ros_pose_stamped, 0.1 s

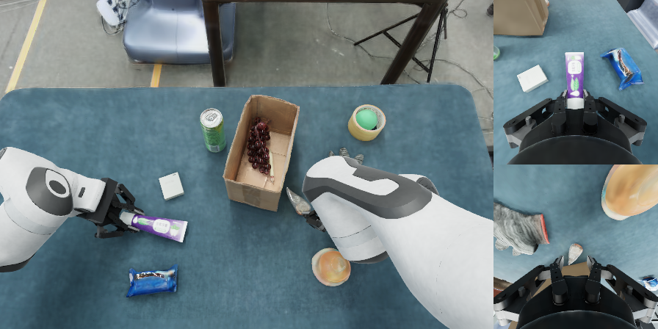R 496 -162 68, 21 37 -91, -87 49 0, 51. L 438 279 37, -8 -53 -84, -99 14 1, 31. Camera 255 -7 871, 39 2 -92, 6 -100 0
right_pose: {position: {x: 0.4960, y: -0.1616, z: 0.0677}, orientation: {x: -0.491, y: 0.844, z: 0.109, w: 0.187}}
right_gripper: {position: 0.0513}
left_pose: {position: {x: 0.4383, y: 0.2793, z: 0.0367}, orientation: {x: 0.628, y: -0.725, z: 0.181, w: 0.215}}
left_gripper: {position: 0.0309}

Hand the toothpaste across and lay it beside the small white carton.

right_pose: {position: {x: 0.4945, y: -0.1620, z: 0.0707}, orientation: {x: -0.492, y: 0.843, z: 0.108, w: 0.188}}
right_gripper: {position: 0.0509}
left_pose: {position: {x: 0.4450, y: 0.2823, z: 0.0288}, orientation: {x: 0.624, y: -0.730, z: 0.182, w: 0.211}}
left_gripper: {position: 0.0001}
